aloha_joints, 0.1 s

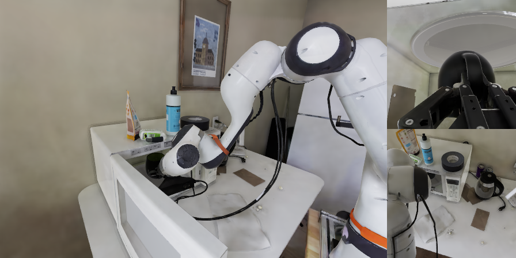R joints 2 32 13 -113 -111 142 132, 701 110 140, 73 -33 -60, 40 92 -2, 19. Camera 193 550 544, 57 -77 -28, -79 -61 4
[0.034, 0.554, 0.234, -1.975, -1.944, 2.487, 2.306, 0.21]

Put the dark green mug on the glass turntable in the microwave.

[0.014, 0.622, 0.231, -1.898, -1.966, 2.545, 2.291, 0.00]
